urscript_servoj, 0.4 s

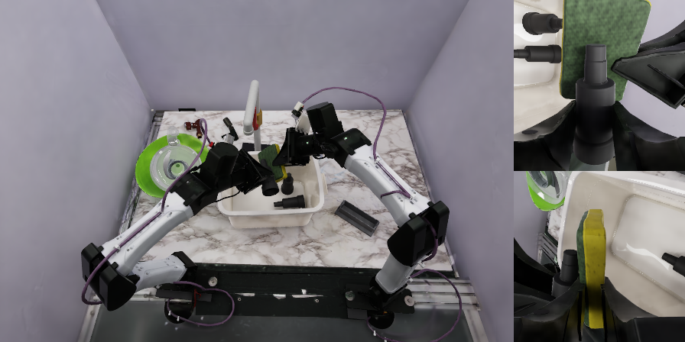R joints 35 100 99 -42 -28 32, 313 32 272, 25 76 -60, 36 -65 -67, 13. L joints -36 63 60 -28 3 -70, 261 70 271, 66 -53 -53, 19 -56 81, 37. Camera -162 30 974, 53 8 -85, 10 -99 -3
servoj([0.6029, 1.7470, 1.7355, -0.7412, -0.4890, 0.5558]) # right
rq_move(219) # right
servoj([-0.6351, 1.1074, 1.0515, -0.4940, 0.0522, -1.2226]) # left
rq_move(153) # left

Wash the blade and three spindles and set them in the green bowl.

servoj([0.6297, 1.4791, 1.4273, -0.6564, -0.4958, 0.5948]) # right
rq_move(255) # right
servoj([-0.6382, 1.1079, 1.0536, -0.4969, 0.0443, -1.2268]) # left
rq_move(255) # left
